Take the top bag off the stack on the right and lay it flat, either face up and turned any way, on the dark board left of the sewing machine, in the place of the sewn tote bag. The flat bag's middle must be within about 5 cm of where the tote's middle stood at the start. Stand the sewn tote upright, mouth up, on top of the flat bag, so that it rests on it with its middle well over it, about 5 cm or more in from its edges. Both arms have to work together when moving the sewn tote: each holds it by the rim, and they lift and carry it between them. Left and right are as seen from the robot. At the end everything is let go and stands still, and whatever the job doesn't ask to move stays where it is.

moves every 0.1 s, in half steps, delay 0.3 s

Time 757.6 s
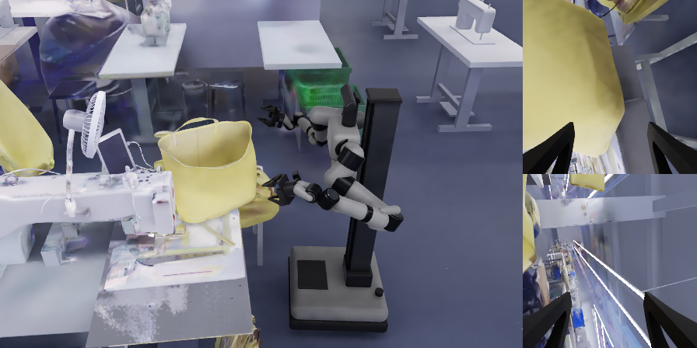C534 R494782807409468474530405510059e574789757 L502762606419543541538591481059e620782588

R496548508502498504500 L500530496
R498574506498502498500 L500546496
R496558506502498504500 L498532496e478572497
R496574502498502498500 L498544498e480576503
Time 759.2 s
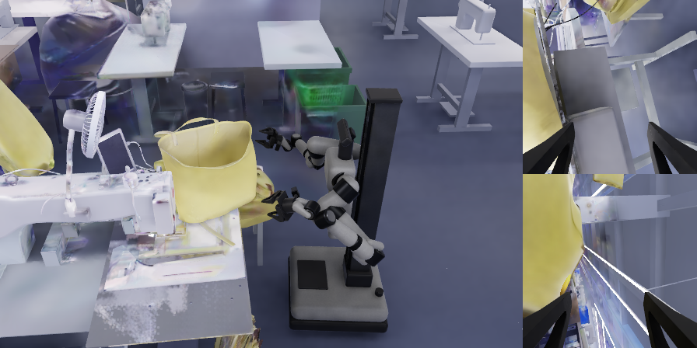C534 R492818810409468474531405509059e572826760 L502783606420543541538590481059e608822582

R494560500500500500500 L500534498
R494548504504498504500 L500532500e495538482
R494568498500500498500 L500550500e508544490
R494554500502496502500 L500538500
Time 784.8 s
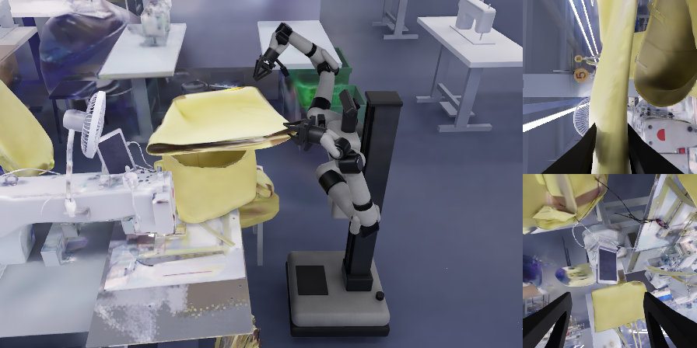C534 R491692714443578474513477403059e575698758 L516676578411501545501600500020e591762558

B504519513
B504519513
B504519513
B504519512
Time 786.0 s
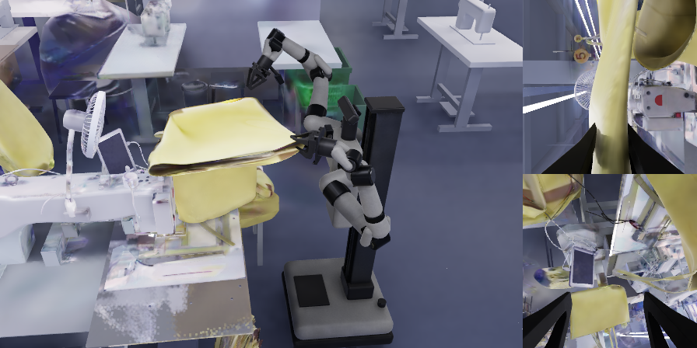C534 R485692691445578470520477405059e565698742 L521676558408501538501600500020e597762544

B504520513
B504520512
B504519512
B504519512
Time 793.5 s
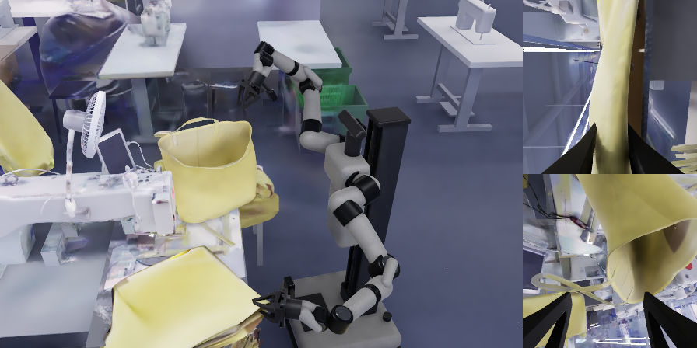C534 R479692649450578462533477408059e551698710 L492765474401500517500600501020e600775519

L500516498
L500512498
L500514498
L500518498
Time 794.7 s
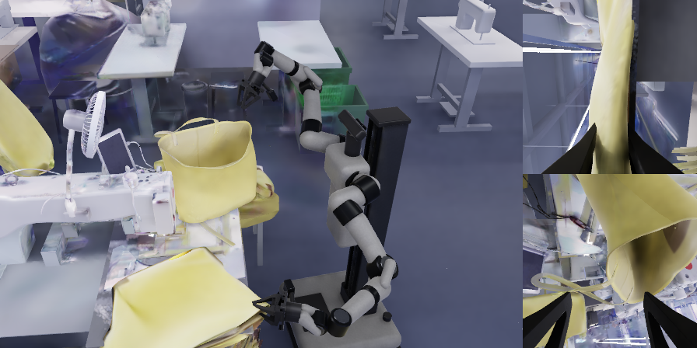C534 R479692649450578462533477408059e551698710 L492768475401498517498600500020e599776519

hold
L500504500
L500508500
L500508500
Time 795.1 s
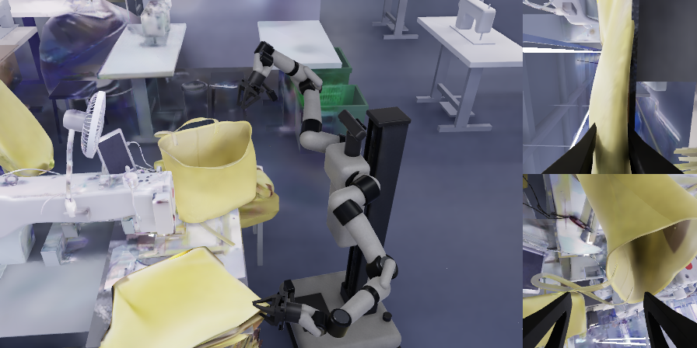C534 R479692649450578462533477408059e551698710 L492768475402496517496600500020e599777519

L500508500499500498515
L500508500499500498515
L500506500500500498513
L500512498
L500510498
L500508498
L500508498
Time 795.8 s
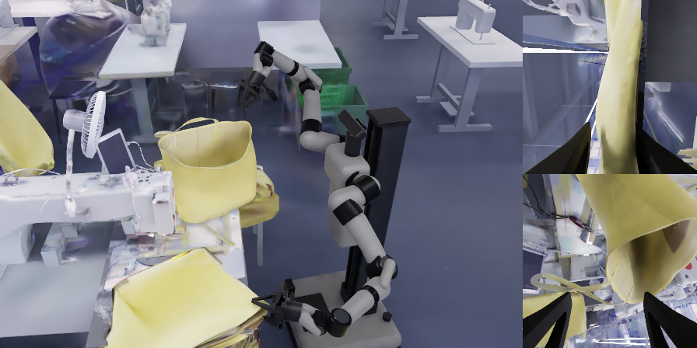C534 R479692648450578462533477408059e551698710 L492767475402495517495600500033e598776519

L511508497500500498515
L524508495500500498515
L537512492500498498512
L543500492
L546470499
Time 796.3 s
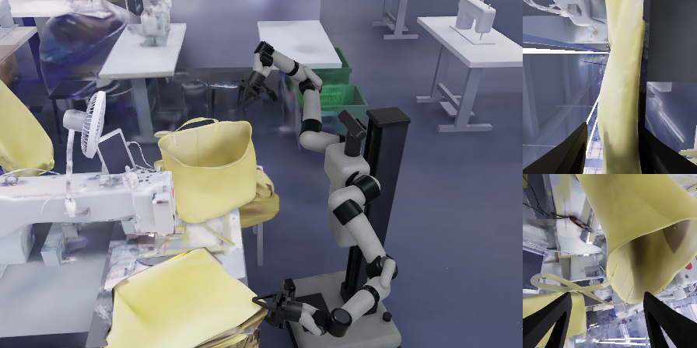C534 R479692648450578462533477408059e551698710 L493769474402497517496600500046e600777520

L546452507
L525424523
L504402536
L492386543498504501507
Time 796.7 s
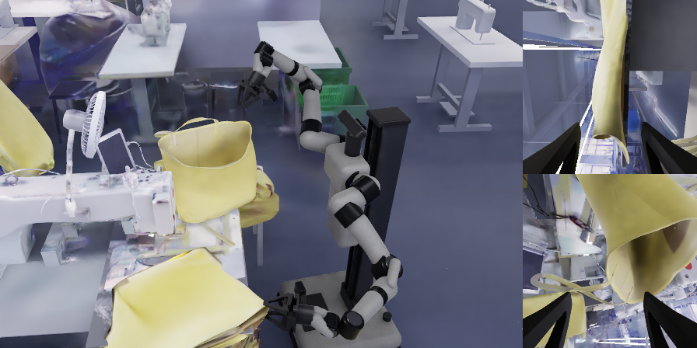C534 R479692648450578462533477408059e551698710 L503766473401496515496600501049e605778522

L487382546498502501507
L481398563495504497507
L479412579493506496500
L477426595489508495500
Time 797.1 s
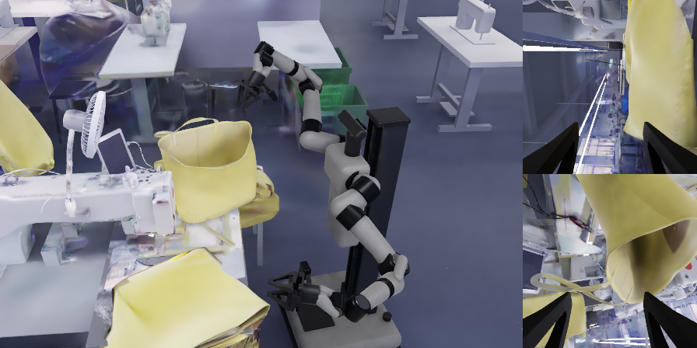C534 R479692648450578462533477408059e551698710 L502746480401496516496600501055e609777522

L477436604487508493500
L477448612488508491500
L477452614487510493500
L476460616485510492500
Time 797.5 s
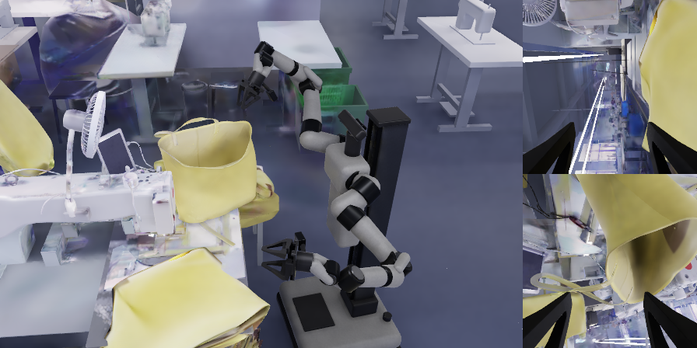C534 R479692648450578462533477408059e551698710 L498732496402503519502600495058e611774521

L476462616486510490500
L479460622483510492500
L479464622483510492500
L479468622483510492500
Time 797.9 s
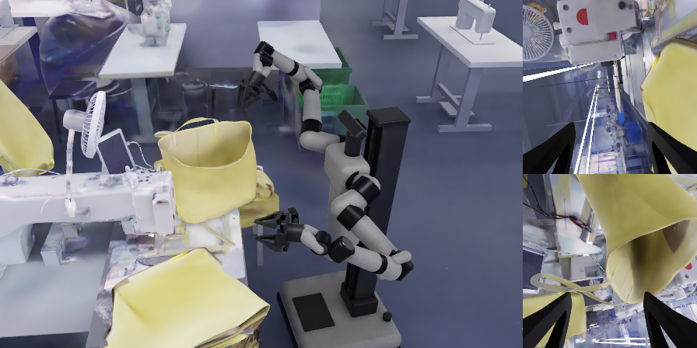C534 R479692648450578462533477408059e551698710 L493725518404512524509599487058e610771520

L477470620483510492500e481418469
L479470622483512492500e477400468
L476476626484512490500
L475482628484512488500
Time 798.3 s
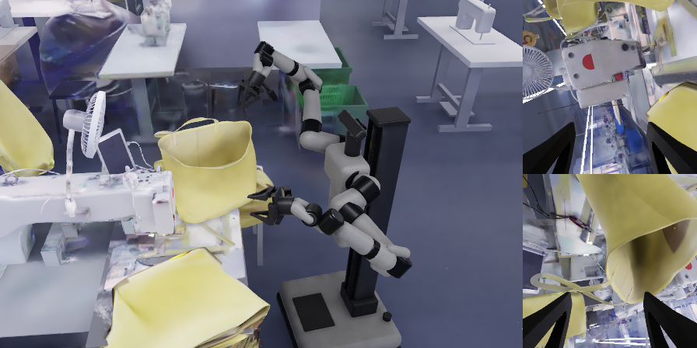C534 R479692648450578462533477408059e551698710 L488718543406522527515596475058e605758514

L478470626481512491500
L479476620483512492500
L482480615483510492500
L487486589487508495500
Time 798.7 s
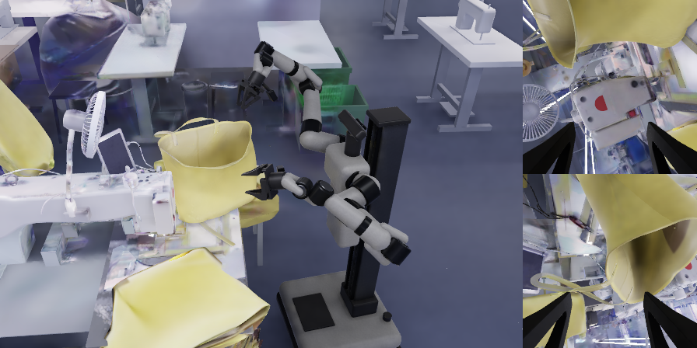C534 R479692648450578462533477408059e551698710 L483715563410531530520592466058e599739511

L490488568489506495500e466440521
L492492531e477484511
L495514511
L496524501501500494500
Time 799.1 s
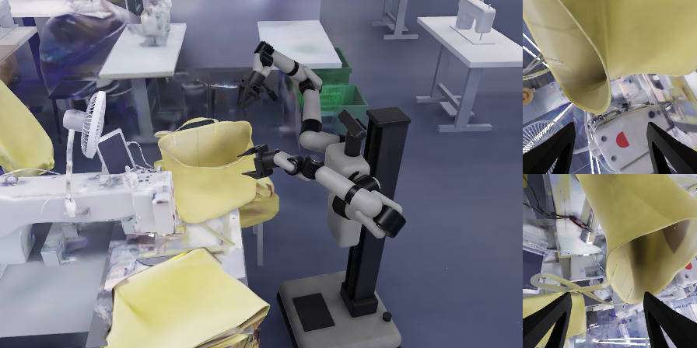C534 R479692648450578462533477408059e551698710 L480710581412536532521588457058e592719513

L502506509
L501500506
L502500509
L502500507
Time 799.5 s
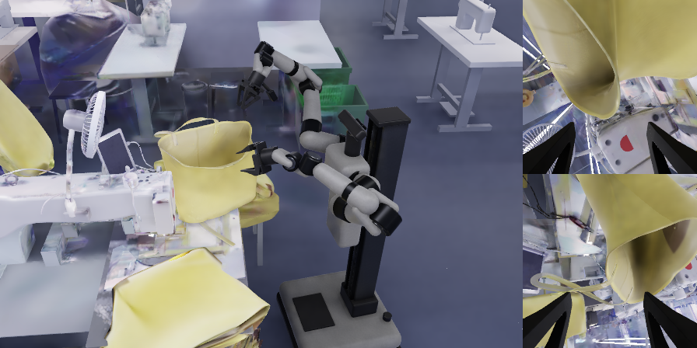C534 R479692648450578462533477408059e551698710 L479711582413538532523588457058e590718514

L501500504
hold
hold
hold
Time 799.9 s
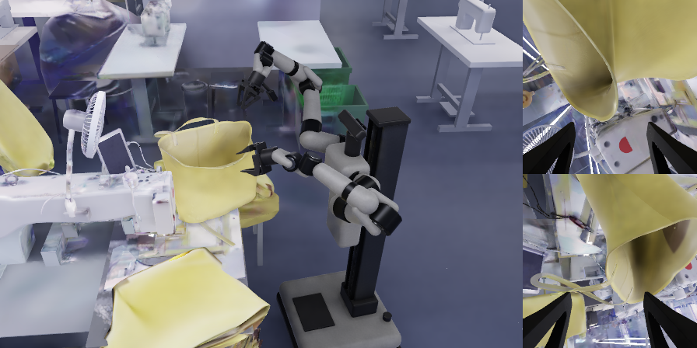C534 R479692648450578462533477408059e551698709 L480712582414539532523587457058e590717514

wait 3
R484516490502496500500 L488508505
R468532480502494500500 L477516511501496502500
R458552478 L462526513
R458556479501498496500 L459532515500496498500
R471538485 L468524507e468498507
R479530487 L472516506e468508505
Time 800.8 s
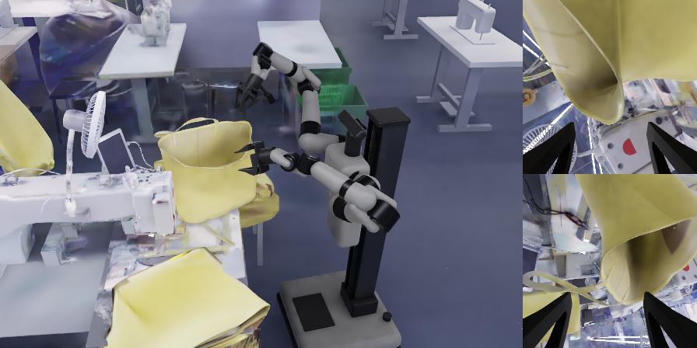C534 R474697645450577462537479409059e548698708 L476713585412536531521588457058e587715515

R480524487 L468518503
R482526488 L468520503
R486524490 L474512504
R492516492 L482506500
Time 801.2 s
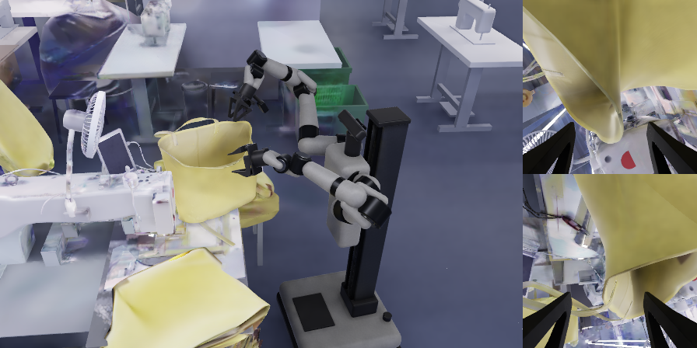C534 R469703642450577461537479410059e545701708 L470717587412537531523588459058e581713517

R494512492 L484506498e485508501
R492512492 L484506496e484512500
R492514492 L484508500
R492516492 L485506501
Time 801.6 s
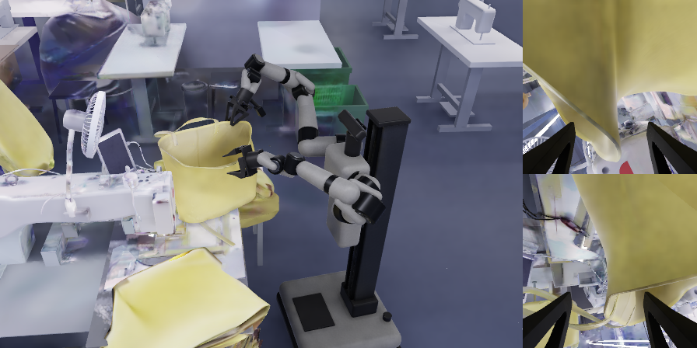C534 R467707641450578461537479410059e543702708 L466719589412537531522588459058e577711519

R492514490 L485504503
R494510492 L488502499
R497506495 L493500496
L495498495
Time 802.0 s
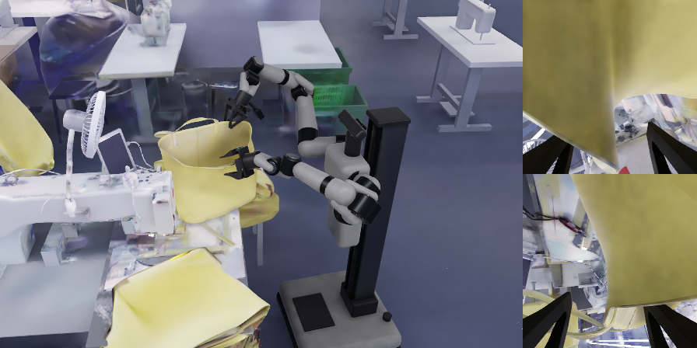C534 R466709640450578461537479410059e543703707 L464720590413538531523588459058e575712519

L496498493
L497500495
L497500495
L497500495
L497498495
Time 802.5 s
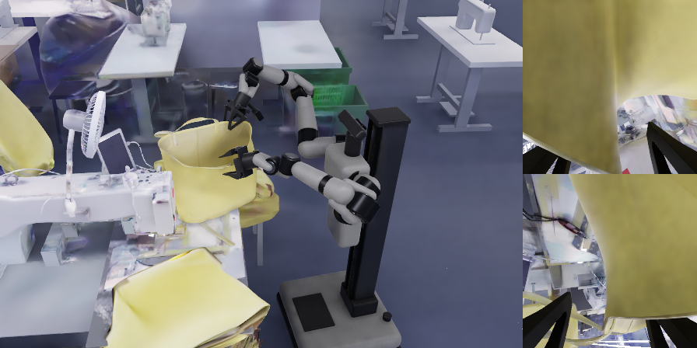C534 R465710639450578461537479410059e542703707 L463721590413538531523588458058e575712519

hold
hold
hold
R500498500500500500460 L500498500500500500460
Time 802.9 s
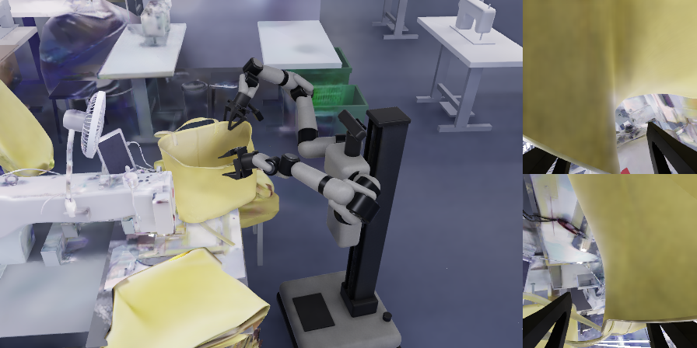C534 R465710639451578461537479410059e542703707 L463721589412537530523588459058e575712519

R500498500500500500460 L500498500500500500460
R500498500500500500460 L500498500500500500460
R500498500500500500475 L500498500500500500476
R502500500502498500489 L500498500500500500494
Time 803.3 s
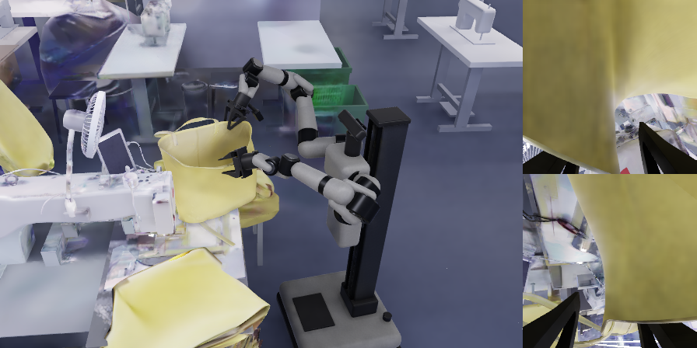C534 R465710639451578461537479410025e542703707 L463721589412537530523588459024e574712519

R502498500502498500490 L501496502500500500494
R502498500500498500490 L502498500500500500494
R504476501 L504476501
R508456502 L506456501
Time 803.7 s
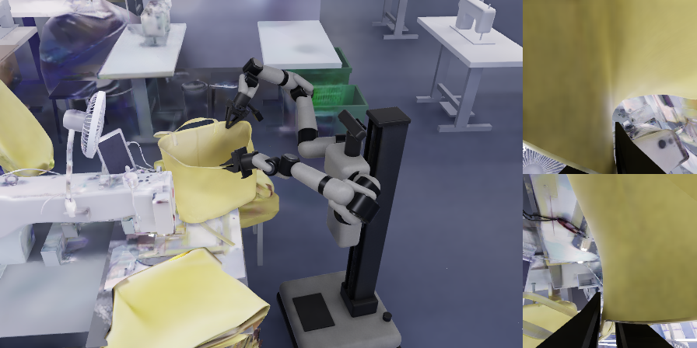C534 R465710639450578461537478409011e542702707 L463721589412537530523588459006e575711519

R520446493500502500490 L514446493
R532444485 L522444487501502502494
R550452473501504502490 L535458474502504500494
R562464466500506502490 L545468468502506500494
R547474474 L532478477
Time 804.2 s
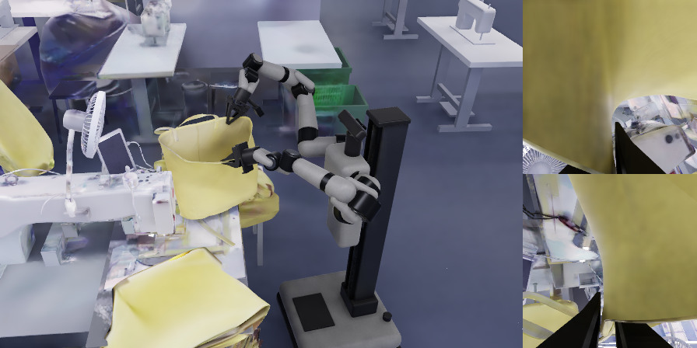C534 R467703639451579463535478409011e544698705 L465714589413538531523588458006e577712519

R547478474498504501490 L534480479500506500494
R557484467498506500490 L542484471500508500494
R570478457500506502490 L550482463500508500494
R566478456500506502490 L547484460500508500494
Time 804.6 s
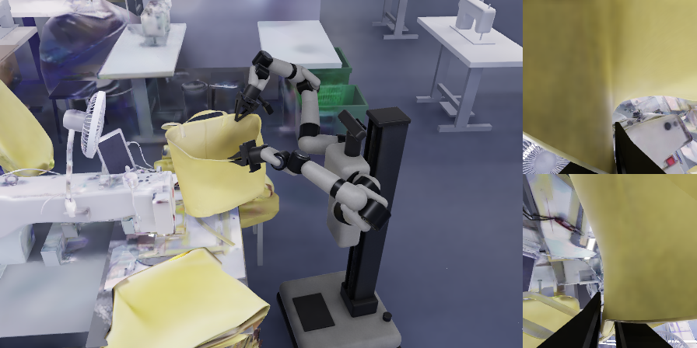C534 R476700634449579466531479407010e549694706 L472710584415538535522588458006e584717515

R563482451500506502490 L543484457500508500494e533554490
R562482449500506502490 L543486457502510500494
R540486469 L527492474502506500494
R536490463500504500490e513482489 L520498470500506500494
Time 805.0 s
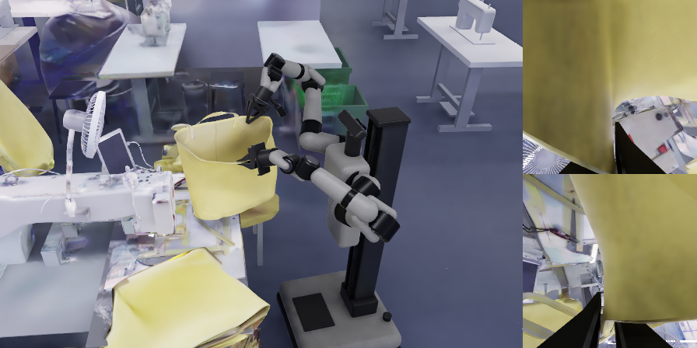C534 R488697625448579469525479405010e554693706 L481708575417539539520588456006e591725513

R541492448498506500490e518472478 L523496454500508500494
R549492434500506500490 L528496443500508498494
R530492460 L516498467
R527490457500504502490 L513498462500504500494
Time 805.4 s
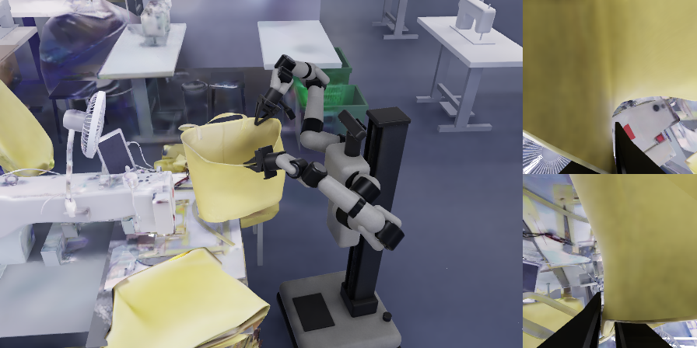C534 R496696617446579471520479404010e557689704 L486706567419538544517588455006e595732512

R532494442498506500490 L516500450500506498494
R540492427500506502490 L519498439500508498494
R527492455 L511498464
R521492462500502500491 L507498469
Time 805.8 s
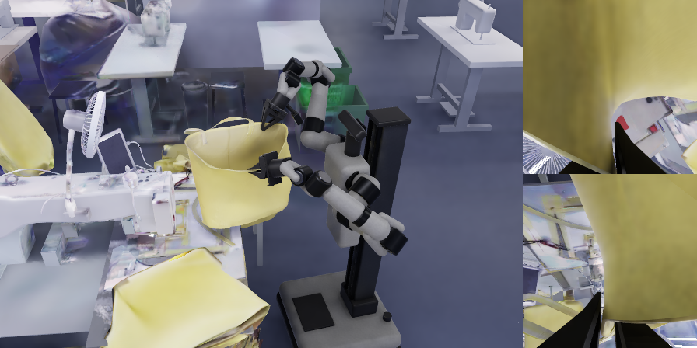C534 R501696607445580474516479403010e562682698 L490706558421539547515588454006e597736511

R522492458 L510500465500504498494
R526492453498502501490e512480468 L509500463
R523490462e510486476 L509498471502504500494
R517492471498502500491 L508498477
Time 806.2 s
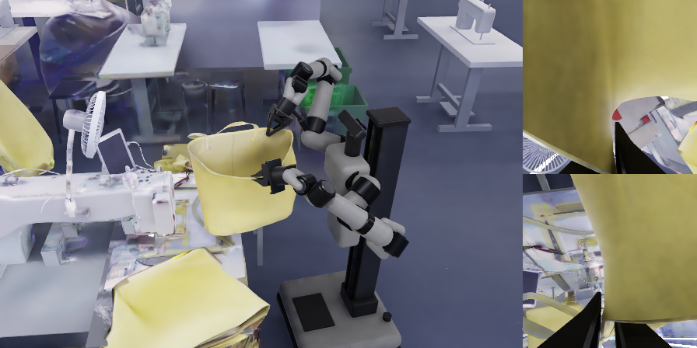C534 R505696598445580476512480403010e567676690 L492707549423539550514587454006e598739511

R513492480 L503500486
R515488481 L503496488500502498495
R515488481 L505496489
R513488479 L504494484
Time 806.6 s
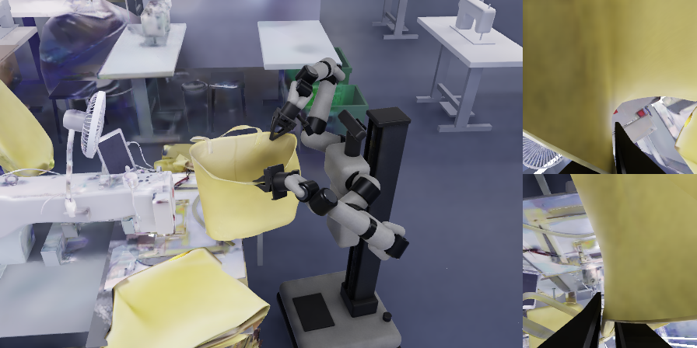C534 R507696594445580478510480403010e568674686 L493707545424539552513588454006e599739511

R513488480498500501491 L503496486
R515490479 L503496486
R515488481 L503496486500502500495
R514488485 L502496492
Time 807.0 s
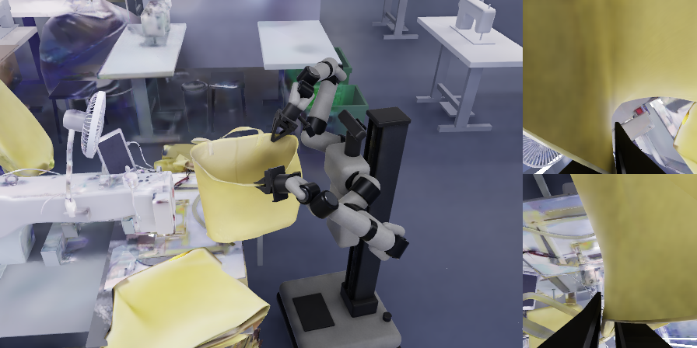C534 R508696591445580478510480403010e569673683 L494707543424539552513588454006e599739511

R510488492 L501496496
R510488494
R510488494
R510488494
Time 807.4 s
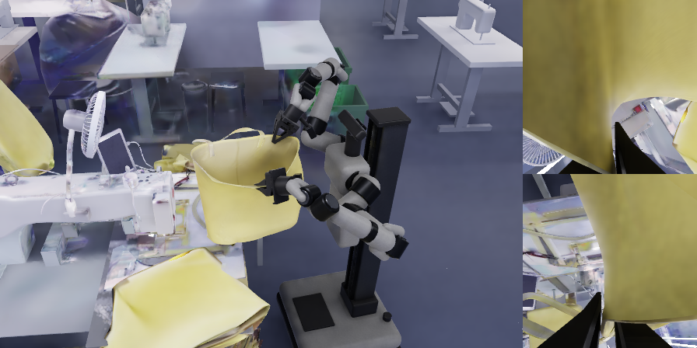C534 R509696589445580478509480402010e570672682 L494707541425539553513588453006e598739511

R510488494
R507490496
R507492496
R505494495
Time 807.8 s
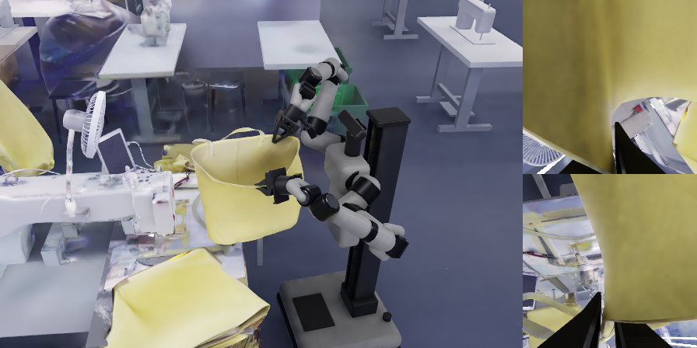C534 R509696589444580478509480403010e570672681 L494707541425539553513588453006e598739511

R505494495
R505496497
R505496497
R505496497 B504503506
R505496497 B508505512
R505496497 B511507516
R505496497 B513508518
R505496497 B514508519
R505496497 B514508518
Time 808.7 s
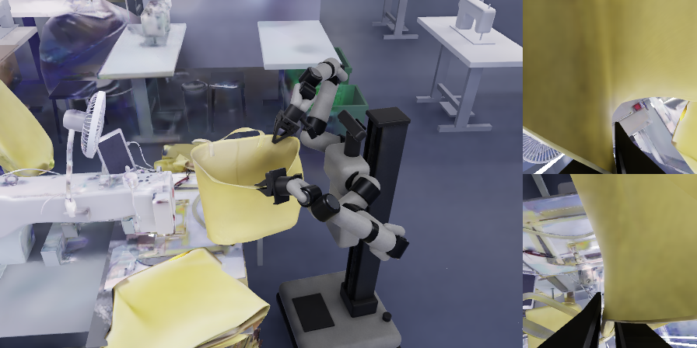C534 R508696587444580477511480403010e568672680 L495707538424539552513588454006e599739510

R505496497 B514508518
R505496497 B514508518
R505496497 B514508518
R505496497 B514508519
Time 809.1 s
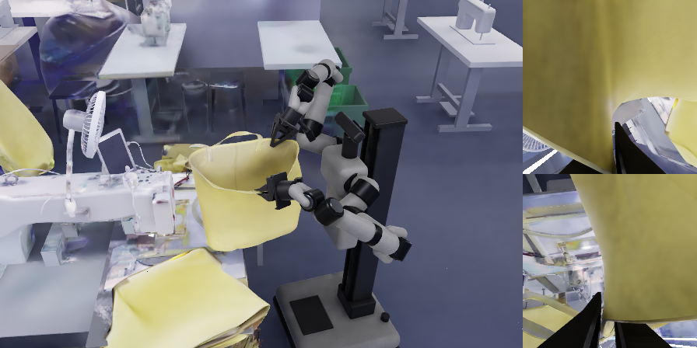C534 R507696581445580475514480403010e563672676 L495707532422539549515588454006e600739508

R505496497 B515508519
R505496497 B515508519
R505496498 B515508518
R505496498 B514508518
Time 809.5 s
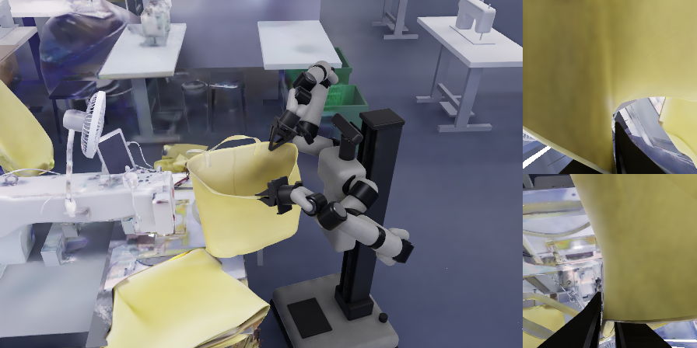C534 R505696575446580473518480404010e558672672 L495707525420539546517588455006e601739505

R505496498 B514509518
R505496498 B514509519
R505496498 B514509519
R505496498 B514508519
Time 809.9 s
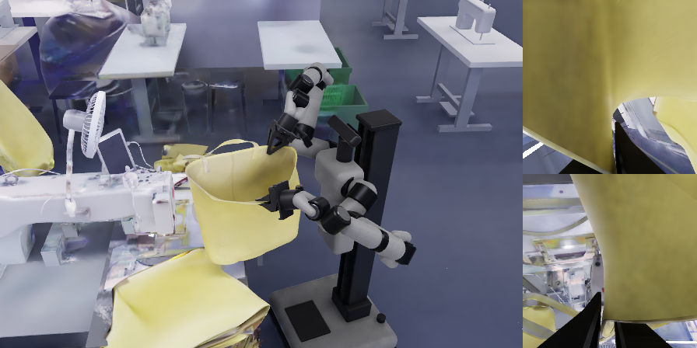C534 R504696569447580471522480405010e553672668 L496707519418539543519588456006e603739503

R505496498 B514508518
R505496498 B514508518
R505496498 B515508518
R505496498 B515508518
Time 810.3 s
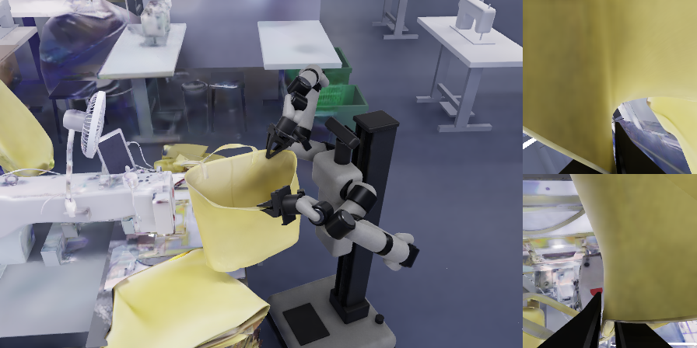C534 R503696563449580469526480405010e548672664 L497707512417539540520588456006e604739501

R505496498 B515508518
R505496498 B514508519
R505496498 B514508519
R505496498 B514508519
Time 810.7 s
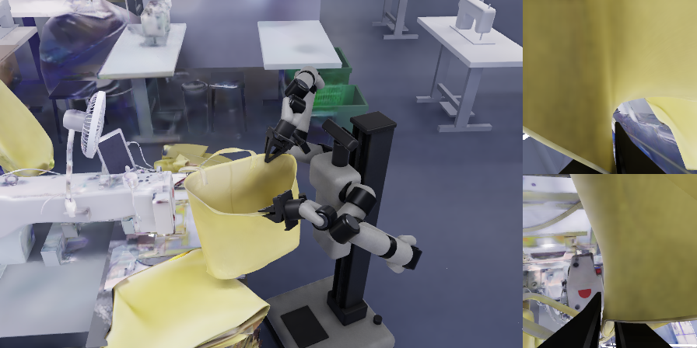C534 R502696556450580467529480406010e543672659 L498707506415539536522588457006e606739498

R505496498 B514508518
R505496498 B515508518
R505496498 B515508518
R505496498 B515508518
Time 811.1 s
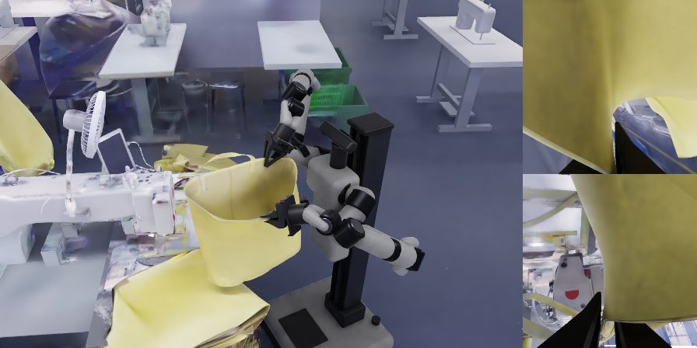C534 R501696550451580465533480408010e538672655 L499707500414539533524588458006e607739496

R505496498 B514508519
R505496498 B514508519
R505496499 B514508519
R505496499 B514508519
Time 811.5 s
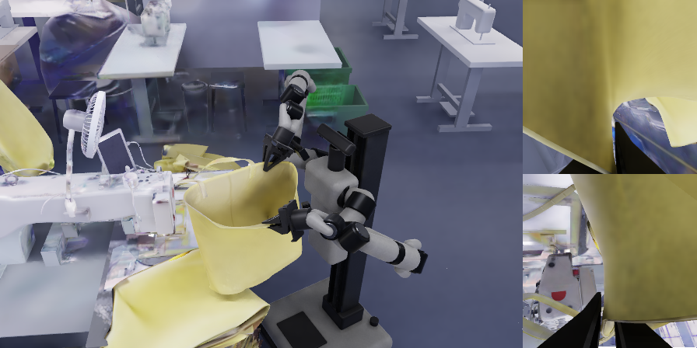C534 R501696544453580463536480409010e534672650 L500707494413539530525588459006e609739494

R505496499 B515508518
R506496499 B515508518
R506496499 B515508518
R506496499 B515508518
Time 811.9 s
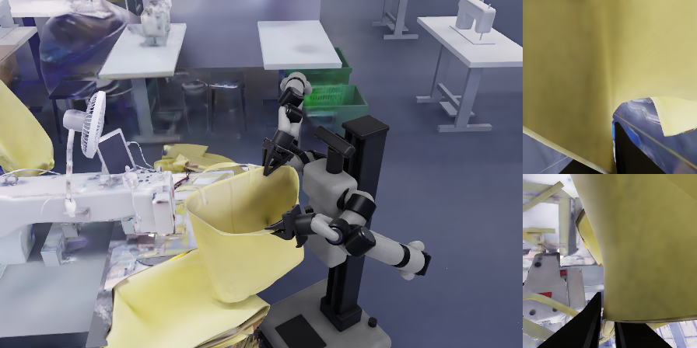C534 R501696538454580461540480411010e530672645 L503707487412539526527588460006e611739492

R506496499 B514508519
R506496499 B514508519
R506496499 B514508519
R506496499 B515508518
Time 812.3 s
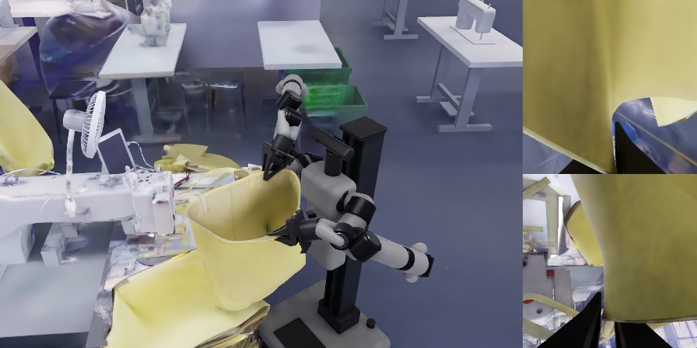C534 R501696531455580460543480412010e526672639 L504707481411539523528588461006e612739490

R506496499 B515508518
R506496499 B515508518
R506496499 B515508519
R506496499 B514508519
